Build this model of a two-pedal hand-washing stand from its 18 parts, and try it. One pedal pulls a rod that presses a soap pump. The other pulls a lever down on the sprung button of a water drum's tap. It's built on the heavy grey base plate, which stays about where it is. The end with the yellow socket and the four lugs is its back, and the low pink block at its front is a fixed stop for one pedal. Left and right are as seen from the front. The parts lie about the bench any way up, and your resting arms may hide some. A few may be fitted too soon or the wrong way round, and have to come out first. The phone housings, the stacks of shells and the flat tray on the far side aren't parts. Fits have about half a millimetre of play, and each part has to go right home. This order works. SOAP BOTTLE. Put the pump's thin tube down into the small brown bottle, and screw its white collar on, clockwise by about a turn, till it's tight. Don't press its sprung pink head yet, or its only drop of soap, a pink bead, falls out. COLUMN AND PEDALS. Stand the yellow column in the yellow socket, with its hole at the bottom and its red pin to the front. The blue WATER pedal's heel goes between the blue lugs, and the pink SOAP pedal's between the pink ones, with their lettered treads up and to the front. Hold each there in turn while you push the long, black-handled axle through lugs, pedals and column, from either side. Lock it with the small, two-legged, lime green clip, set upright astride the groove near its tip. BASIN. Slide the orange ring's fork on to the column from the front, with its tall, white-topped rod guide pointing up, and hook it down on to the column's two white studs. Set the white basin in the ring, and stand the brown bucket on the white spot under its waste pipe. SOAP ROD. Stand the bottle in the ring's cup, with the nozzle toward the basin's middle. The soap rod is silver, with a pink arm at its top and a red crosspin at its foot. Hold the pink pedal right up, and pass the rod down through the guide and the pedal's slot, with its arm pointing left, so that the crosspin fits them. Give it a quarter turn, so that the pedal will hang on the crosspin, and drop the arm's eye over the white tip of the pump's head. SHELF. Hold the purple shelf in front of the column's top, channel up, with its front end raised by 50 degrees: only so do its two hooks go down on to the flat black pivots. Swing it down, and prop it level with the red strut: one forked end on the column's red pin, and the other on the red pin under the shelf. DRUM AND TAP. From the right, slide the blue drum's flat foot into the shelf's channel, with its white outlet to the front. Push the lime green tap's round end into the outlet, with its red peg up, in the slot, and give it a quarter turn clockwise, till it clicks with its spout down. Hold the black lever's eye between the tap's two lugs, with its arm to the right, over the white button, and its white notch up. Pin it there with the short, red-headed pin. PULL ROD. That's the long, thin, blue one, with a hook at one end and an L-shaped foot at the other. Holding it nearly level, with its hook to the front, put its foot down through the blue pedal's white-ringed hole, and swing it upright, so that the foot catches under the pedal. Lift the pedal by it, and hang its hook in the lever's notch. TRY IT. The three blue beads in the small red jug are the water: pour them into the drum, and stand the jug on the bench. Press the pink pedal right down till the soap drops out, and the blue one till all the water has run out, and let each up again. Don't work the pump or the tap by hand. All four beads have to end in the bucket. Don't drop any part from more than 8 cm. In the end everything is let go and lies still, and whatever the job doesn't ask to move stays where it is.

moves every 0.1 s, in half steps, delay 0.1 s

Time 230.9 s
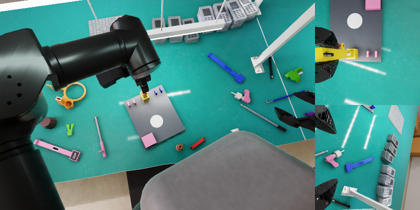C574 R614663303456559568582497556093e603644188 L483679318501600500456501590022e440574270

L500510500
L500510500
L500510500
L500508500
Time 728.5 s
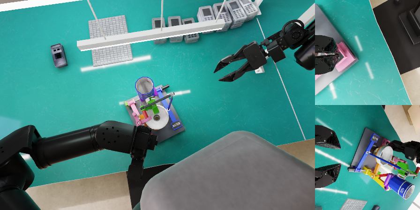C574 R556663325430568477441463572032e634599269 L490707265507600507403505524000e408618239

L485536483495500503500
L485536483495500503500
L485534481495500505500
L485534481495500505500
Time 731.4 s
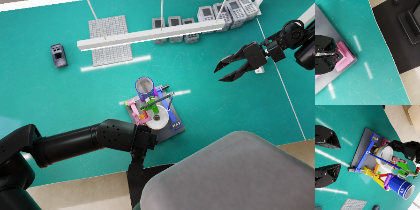C574 R556663325430568477441463572032e634599269 L490707265506600506403505524000e409618239

L490522488
L490520488
L488522486
L488522486
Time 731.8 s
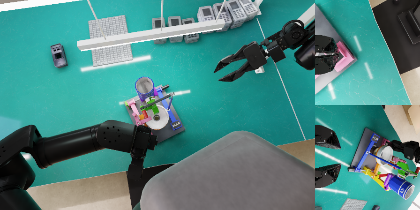C574 R556663325430568477441463572032e634599269 L490708265506600506403505524000e409618239

L486524485
L487524483
L485526483
L485528483
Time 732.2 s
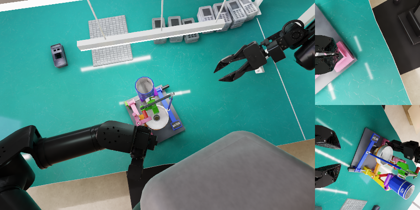C574 R556663325430568477441463572032e634599269 L490708265507600506403505524000e409618239

L485528483497500506500
L485528483497500506500
L485528483495500505500
L485528483495500503500
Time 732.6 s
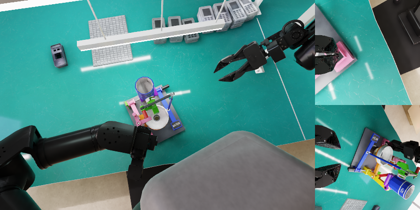C574 R556663325430568477441463572032e634599269 L490708265507600507403505524000e408618238

L485528483
L485528483495500505500
L485528483495498505500
L485528483
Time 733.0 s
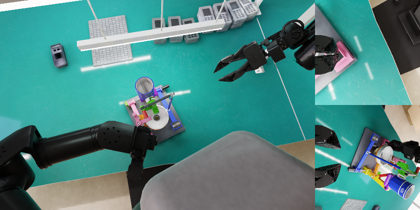C574 R556663325430568477441463572032e634599269 L490708265507600506403505524000e409618239

L485528483
L485528483
L485528483
L485528483
L485528483
L486520485
L490512488
L492504490
L493498493
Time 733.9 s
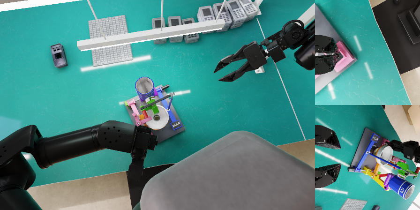C574 R556663325430568477441463572032e634599269 L490708265506600506403504524000e409618239

L496492497
L499486504
L500494502
L500504500
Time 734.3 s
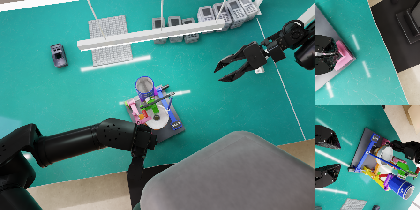C574 R556663325430568477441463572032e634599269 L489707264504600504403503523000e409618240

L496510497
L497512495
L495514493
L493516491
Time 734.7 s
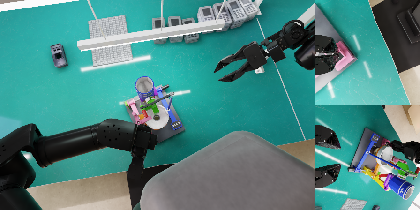C574 R556663325430568477441463572032e634599269 L489707265505600505403504524000e409618239

L493516491
L492516490
L492518488
L492516488
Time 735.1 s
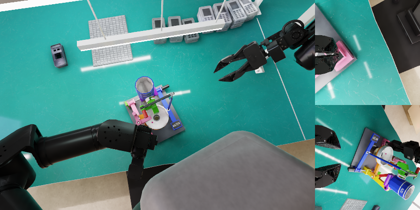C574 R556663325430568477441463572032e634599269 L489708265505600505403504524000e409618239

L492518488
L490520486
L490522486
L488524486
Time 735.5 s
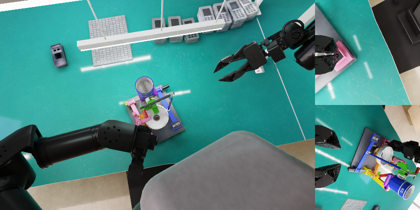C574 R556663325430568477441463572032e634599269 L489708265506600506403504524000e409618239

L489528484
L487530483
L487530483
L489530484
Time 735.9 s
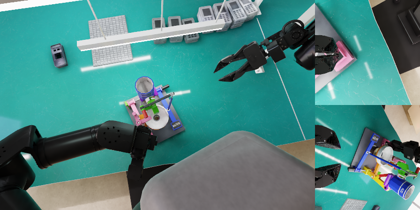C574 R556663325430568477441463572032e634599269 L489708265506600506403505524000e409618239

L489530484
L489530484
L489530484
L489530484
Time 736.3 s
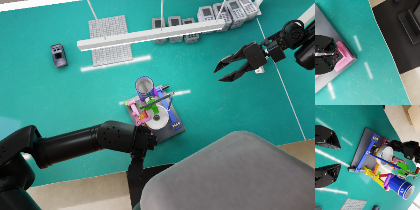C574 R556663325430568477441463572032e634599269 L489708265506600506403505524000e409618239

L489530484
L489530484
L489530484
L489530484
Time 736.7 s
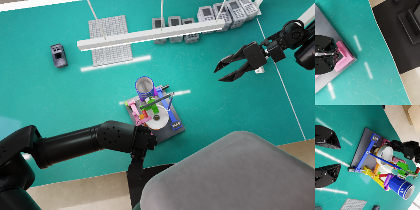C574 R556663325430568477441463572032e634599269 L489708265506600506403505524000e409618239

L489530484
L489530484
L489530484
L489530484
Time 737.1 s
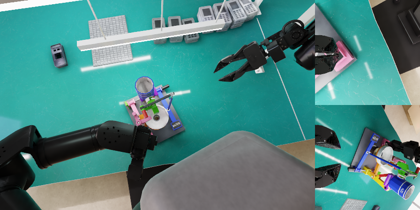C574 R556663325430568477441463572032e634599269 L489708265506600506403505524000e409618239

L489530484
L489530484
L489530484
L489530484
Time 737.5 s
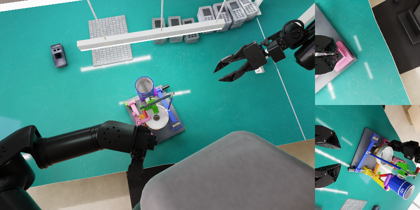C574 R556663325430568477441463572032e634599269 L489708265506600506403505524000e409618239

L489530484
L489530484
L489530484
L489530484
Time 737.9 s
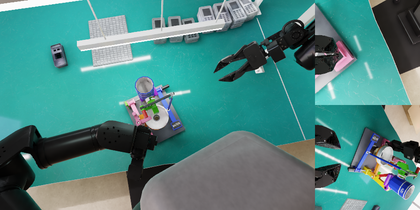C574 R556663325430568477441463572032e634599269 L489708265506600506403505524000e409618239

L489530484
L489530484
L487530483
L487530483
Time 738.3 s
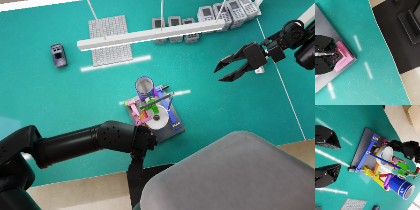C574 R556663325430568477441463572032e634599269 L489708265506600506403505524000e409618239

L489530484
L489530484
L487530483
L489530484
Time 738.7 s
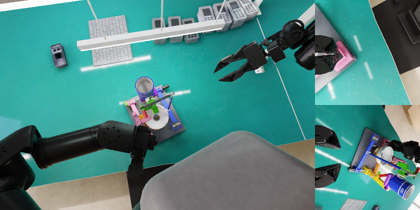C574 R556663325430568477441463572032e634599269 L489708265506600506403505524000e409618239

L490518486
L492508490
L493496493
L495486495
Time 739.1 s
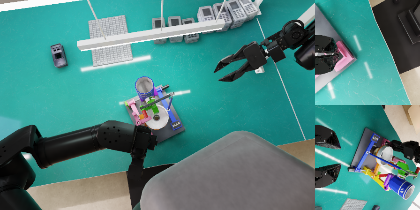C574 R556663325430568477441463572032e634599269 L489708265506600505403504523000e409618239

L500478502
L505474507
L501474508
L499474506
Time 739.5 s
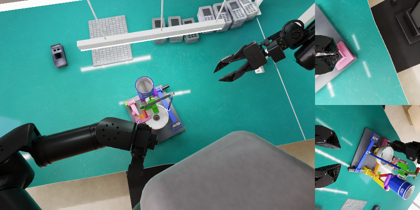C574 R556663325430568477441463572032e634599269 L489704264505600504403504523000e409617240

L497476506
L497476504
L497472506
L497470506
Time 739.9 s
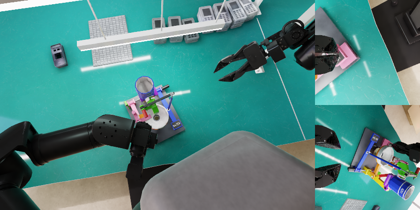C574 R556663325430568477441463572032e634599269 L489699265505600504403504523000e408615240

L495470507
L497470508
L497476508
L497486504
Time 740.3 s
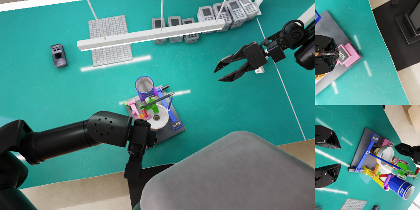C574 R556663325430568477441463572032e634599269 L488694266505600504403504523000e407612241

L498496502
hold
hold
L500498500e499502496
L507496497497496495500e497508491
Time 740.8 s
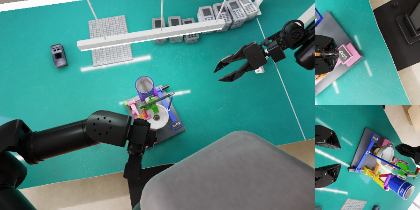C574 R556663325430568477441463572032e634599269 L488692266504600504403503523000e407612241

L516496489492492490500e496516485
L521494485488486488500e498526477
L525492484485480483500e497532469
L525488484481476480500e497538461
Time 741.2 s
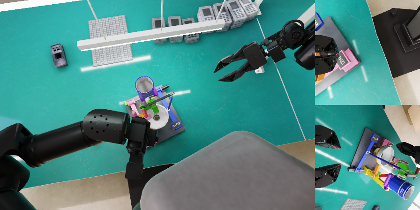C574 R556663325430568477441463572032e634599269 L492691264512599498402512516000e406616237

L523484486477472480500e498540455
L518482487475468477500e497542449
L512482488473466477500e496540440
L502482488472464477500e495538432
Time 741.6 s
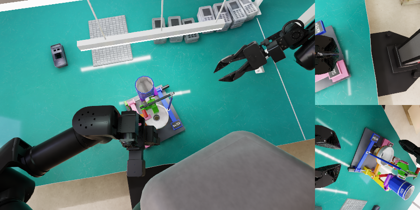C574 R556663325430568477441463572032e634599269 L497687260529595486404528494000e406623228

L493480491472462477500e496534428
L481482493471460479500e495526424
L471484493469460480500e495520422
L458484495469460482500e495514422
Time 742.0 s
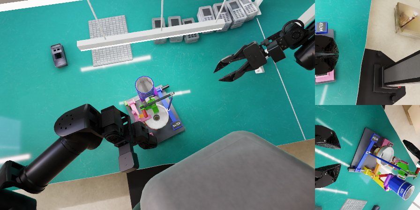C574 R556663325430568477441463572032e634599269 L496683258549584476416539463000e405629214

L450486495470460485500e493506422
L444488492474462485500e493498422
L439490491476464488500e493492426
L435490491475466490500e493488432
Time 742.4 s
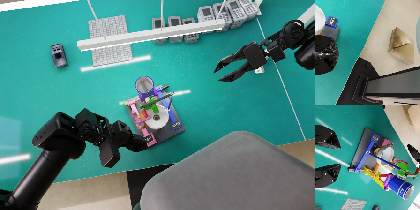C574 R556663325430568477441463572032e634599269 L487679256565572476434537434000e404630199

L437490489477470492500e494484438
L439490489481472493500e495480444
L443492490485476495500e494480452
L449494489486480498500e495480461
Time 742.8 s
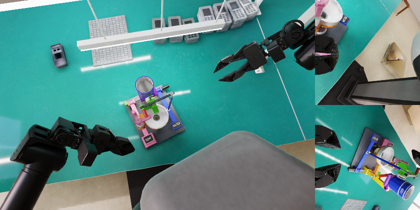C574 R556663325430568477441463572032e634599269 L475676254575563480452531418000e403627187

L459494491490484498500e495482469
L469496493492488499500e497486479
L481498495494494499500e498492487
L492500499e499498496
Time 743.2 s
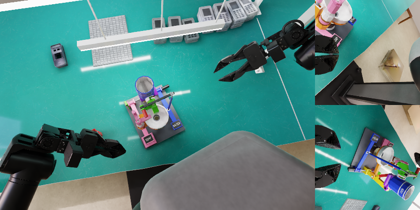C574 R556663325430568477441463572032e634599269 L468674253578561484461526412000e402624182

hold
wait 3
L497500508500494500500e505506493
L491500531500480498500e521524481
L476498555498460498500e544546467
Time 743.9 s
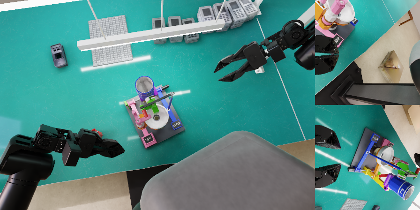C574 R556663325430568477441463572032e634599269 L467674255578561486465525410000e404626180

L456498569493442495500e567560455
L428500567487428492500e584564446
L401508546484420489500e598558440
L386518515480418486500e604546439
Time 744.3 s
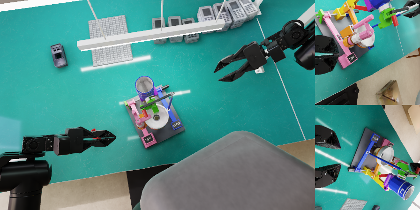C574 R556663325430568477441463572032e634599269 L456675267580558517507518402000e417636172

L387526487476424486500e599534444
L404526469480438488500e580520457
L440516473487460494500e551510472
L474508485494484497500e522502488
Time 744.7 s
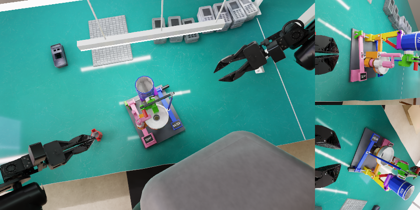C574 R556663325430568477441463572032e634599269 L436680265570556545553501415000e434643162

L494500497
hold
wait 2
R495504493500498498500e500500500
R482516475503488494500e495504505
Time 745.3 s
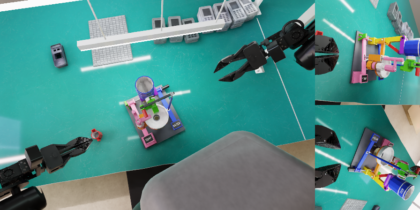C574 R556663325430568477440463571032e633600269 L434681264569556547556499417000e436643161

R466532449504472490500e485510514
R450546426506460487500e476516524
R444556411509450481500e469520529
R446558401514440480500e462522534
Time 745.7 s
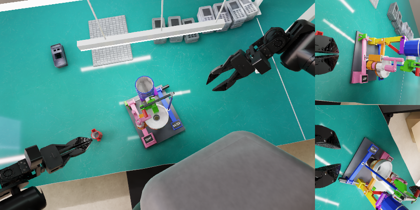C574 R549671314443575466423467555032e630602272 L434681264569556547557500418000e436643161

R446560399518434479500e453524537
R454558405524430480500e449524536
R456552415529428483500e445524535
R457544430535428486500e444522533
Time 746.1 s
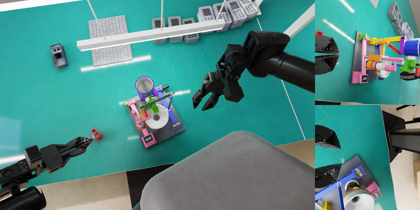C574 R540684295475588459403477508032e621607279 L434680264569556547556500417000e436643161

R457534446539430488500e442520533
R454524460538434492500e440518528
R450516471539440497500e443516525
R447506479538446501500e448514519
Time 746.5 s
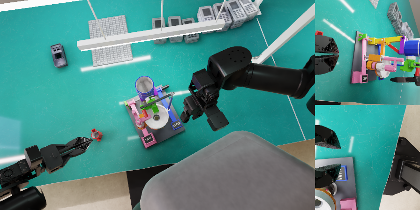C574 R531691286499598480410490457032e609611285 L434680264569556547556500417000e436643161

R448498483534454504500e455512517
R453494488528464505500e461508512
R465494492520474503500e472506509
R479494494512484502500e483502505
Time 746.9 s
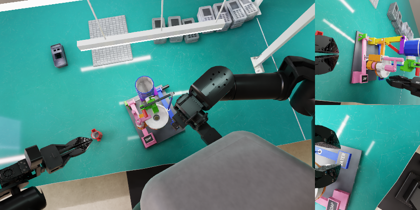C574 R521691283499600503427502431032e601613288 L434680264569556547556500417000e436643161

R492498497506492501500e493500503
R498500500
hold
hold
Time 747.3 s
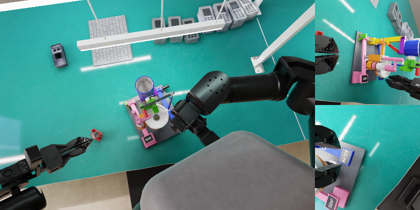C574 R520691283498600507431504428032e599613289 L434680264569556547556500417000e436643161

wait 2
R500508500500500500469
R502516498500500500469
R505522497498502500478
R505524497
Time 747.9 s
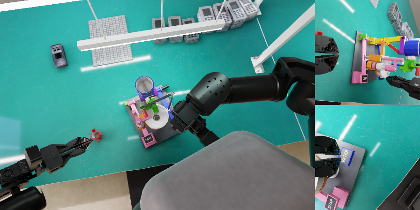C574 R519692283498600508431504428002e599614289 L434680264569556547556500417000e436643161

R506522499
R505518497
R505518497e500498502
R505518497e500496502
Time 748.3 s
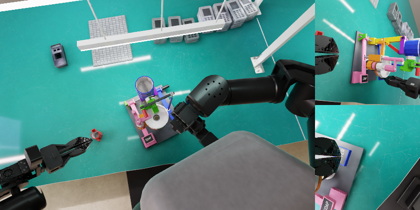C574 R520696283498600507431504428000e599615288 L434680264569556547556500417000e436643161

R504520501
R502522498
R503526494
R505526495
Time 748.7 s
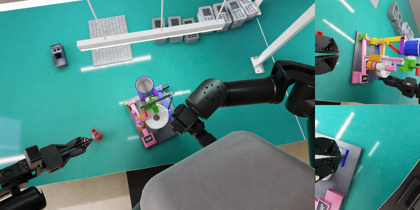C574 R520700282498600507431504428000e599615288 L434680264569556547556500417000e436643161

R505518497
R503516496
R503518496
R503518494
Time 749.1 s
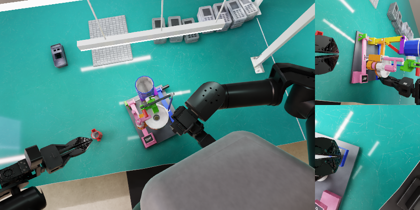C574 R521703282498600507431504428000e599617287 L434680264569556547556500417000e436643161

R503518496
R502516498
R502516498
R502512498
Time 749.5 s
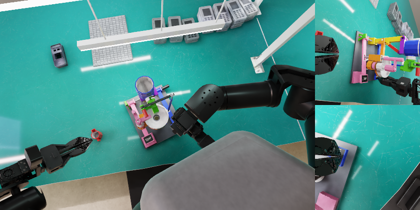C574 R521706281498600507431504428000e598618287 L434680264569556547556500417000e436643161

R502512498
R502512498
R502512498
R502512498
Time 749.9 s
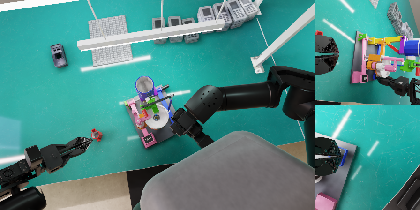C574 R521708281498600507431504428000e598619286 L434680264569556547556500417000e436643161

R502510498
R503508496
R502510498
R502512498
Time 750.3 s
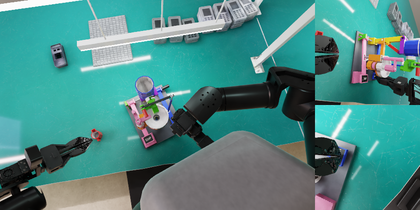C574 R521710281498600507431504428000e598619286 L434680264569556547556500417000e436643161

R502512498
R503510496
R503510496
R502510498
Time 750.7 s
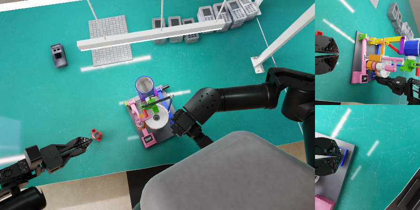C574 R521711281498600507431504428000e598620286 L434680264569556547556500417000e436643161

R502510498
R502508498
R502508498
R502508498
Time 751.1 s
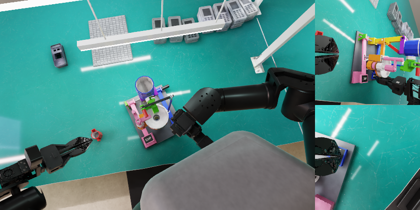C574 R521711281498600507431504428000e598620286 L434680264569556547556500417000e436643161

R502508498
R502508498
R502508498
R502508498
R502508498
R502508498
R502508498
R502508498
R502508498
R502508498
R503508496
R502508498
R502508498
R502508498
R502508498
R502508498
R502508498
R502508498
R502508498
R503508496
R502508498
R502508498
R502508498
R502508498
R502508498
R502508498
R502508498
R503508496
R502508498
R502508498
R502508498
R503508496
R502498498
R502488498
R500480498
R497474504
R497474506
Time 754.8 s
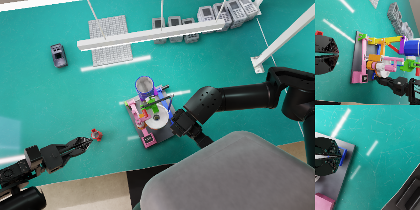C574 R521709281499600506431504428000e598619286 L434680264569556547556500417000e436643161

R499474506
R499474504
R497474506
R497476506
